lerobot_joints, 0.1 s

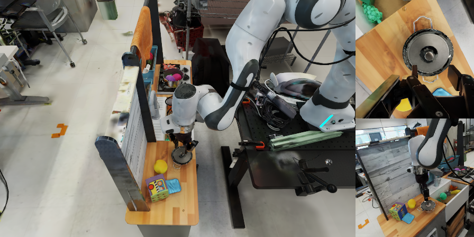R joints -1 48 13 -106 -21 153 -33, 605 140 100, 0 1 -100, -86 52 0, 51. Camera 620 634 895, 1 -64 -77, -100 -3 1
{"j1.pos": -0.8, "j2.pos": 48.1, "j3.pos": 12.8, "j4.pos": -105.9, "j5.pos": -20.6, "j6.pos": 153.3, "j7.pos": -32.8, "grip.pos": 57}

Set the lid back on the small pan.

{"j1.pos": -3.7, "j2.pos": 37.5, "j3.pos": 15.8, "j4.pos": -114.0, "j5.pos": -18.6, "j6.pos": 150.2, "j7.pos": -33.9, "grip.pos": 100}
